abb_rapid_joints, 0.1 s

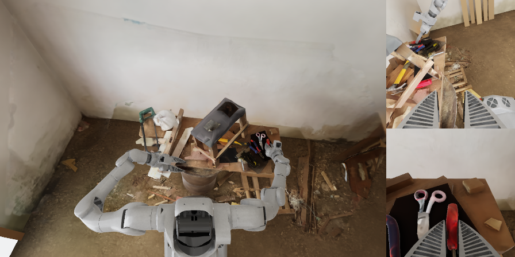R joints -52 -35 -1 -42 26 -16 22, 647 -564 29, 77 -5 -63, -11 -99 -6, 18. L joints 69 67 18 -118 -19 5 -59, 391 70 227, 8 -77 -64, -96 11 -26, 44. Camera -187 -7 1531, 55 1 -83, -1 -100 -1
T_ROB_R: MoveAbsJ [-51.7,-35.3,-0.8,-42.1,25.6,-16.2,21.6], vmax, fine, tool0;
T_ROB_R: g_MoveTo 18.4;
T_ROB_L: MoveAbsJ [68.6,67.1,18.1,-118.4,-19.4,4.9,-58.6], vmax, fine, tool0;
T_ROB_L: g_MoveTo 44.4;

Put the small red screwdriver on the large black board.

T_ROB_R: MoveAbsJ [-50.7,-35.1,-1.3,-40.7,25.2,-15.3,22.0], vmax, fine, tool0;
T_ROB_R: g_MoveTo 4.7;
T_ROB_L: g_MoveTo 45.9;
